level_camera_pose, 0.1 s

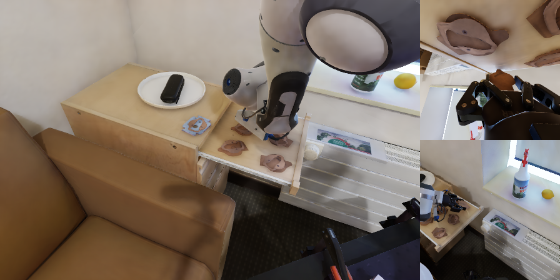R 298 491 690, 66 59 47, -58 0 82, 73. Camera 492, 3 68 73, 100 -5 0
R574623422566559547442500582073

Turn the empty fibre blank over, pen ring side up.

R573628421556573540441500581057
